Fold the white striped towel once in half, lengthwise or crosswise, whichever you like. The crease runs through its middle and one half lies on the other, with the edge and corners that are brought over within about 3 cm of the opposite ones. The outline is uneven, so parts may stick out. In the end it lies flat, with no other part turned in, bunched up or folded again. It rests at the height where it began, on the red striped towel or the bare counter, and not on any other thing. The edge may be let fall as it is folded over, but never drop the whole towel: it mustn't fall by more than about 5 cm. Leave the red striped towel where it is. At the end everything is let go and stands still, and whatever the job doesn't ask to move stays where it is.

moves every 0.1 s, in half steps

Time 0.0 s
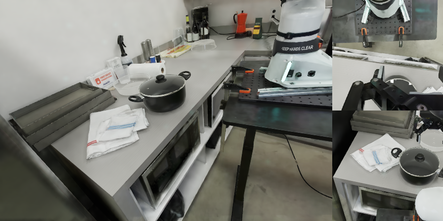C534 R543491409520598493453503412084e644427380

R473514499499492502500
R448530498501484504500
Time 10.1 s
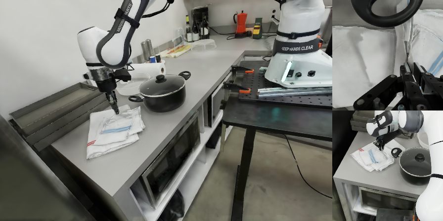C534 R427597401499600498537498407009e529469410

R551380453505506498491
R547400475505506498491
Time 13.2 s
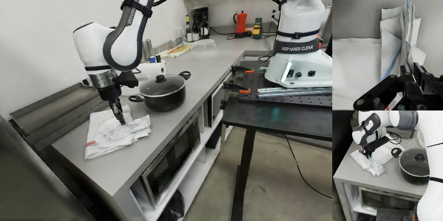C534 R441594374502600498534498406009e532458398

R504568476
R500566481
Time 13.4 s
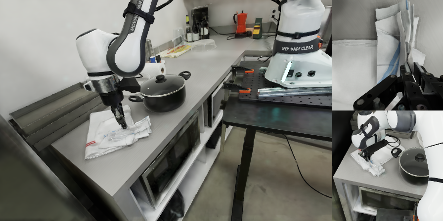C534 R442598372502600498534498406009e531460397

R498550489503498503523
R495542496503498503523
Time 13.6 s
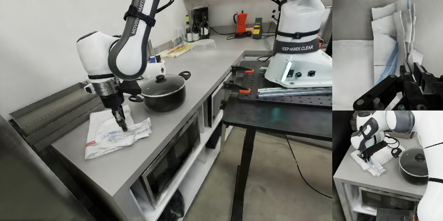C534 R442599371502600498534498406013e531461396

R495538502503498503522
R492530505503498503514
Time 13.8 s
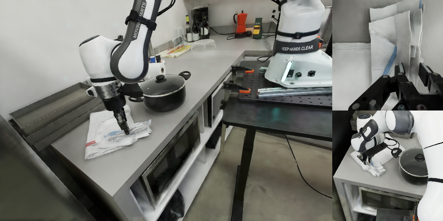C534 R443602371503600498534498406029e530462396

R486516503504498506506
R485506501504498506500
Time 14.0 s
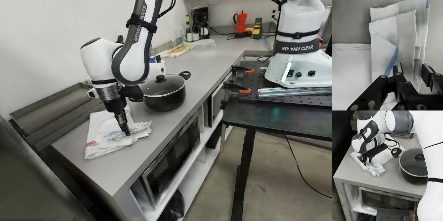C534 R443603371502600499534498406031e530463396

R487502500
R492502499
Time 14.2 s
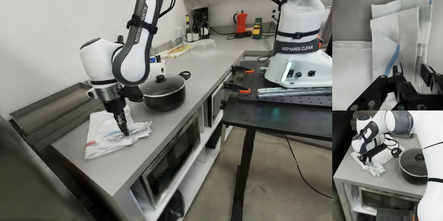C534 R442603371501600500534500406032e530464396

R496502501
hold
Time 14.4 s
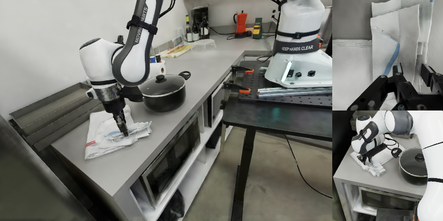C534 R442603371500600500535500406032e530464396

hold
hold
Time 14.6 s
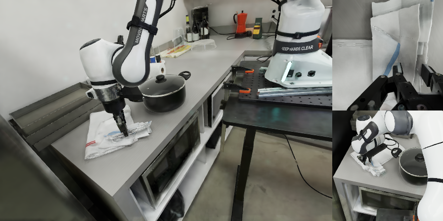C534 R441603371500600500534500406032e530464396

R502474501500500500515
R502446501500500500515
